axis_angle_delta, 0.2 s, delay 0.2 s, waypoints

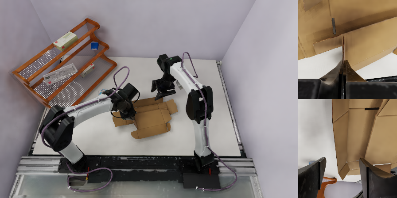R 370 -76 110, -7 16 -98, -94 -34 1, 56. L 232 45 89, 26 -25 -93, 25 -91 31, 1. Camera -184 1 969, 52 -4 -85, 0 -100 5

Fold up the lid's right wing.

right position: -0.6 1.6 0.0; rotation: -0.72 -0.17 -0.67 0.7; gripper: 5.6
left position: 0.0 0.0 0.1; rotation: 0.52 0.85 0.05 0.4; gripper: 0.0
